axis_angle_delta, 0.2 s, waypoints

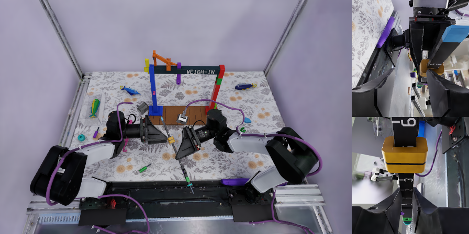R 110 8 200, -38 92 -6, 30 6 -95, 16. L 189 61 194, 9 -99 -5, -26 -8 96, 46. Camera -199 42 899, 57 -4 -82, -3 -100 2

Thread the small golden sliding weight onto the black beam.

right gripper: 0.0
left position: -0.5 -0.6 0.7; rotation: -0.45 -0.52 0.73 2.0; gripper: 4.7
